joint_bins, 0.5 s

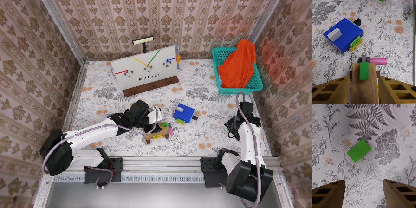R joints -21 54 35 -55 6 37, 163 -382 82, 21 -20 -96, -84 -54 -7, 46. L joints -53 71 40 -12 17 17, 180 5 143, 21 -73 -65, -96 -27 0, 34. Camera -165 4 949, 49 2 -87, 0 -100 -3

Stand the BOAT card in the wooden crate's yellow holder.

119 172 149 122 118 188 126 128 128 128 128 128 128 93
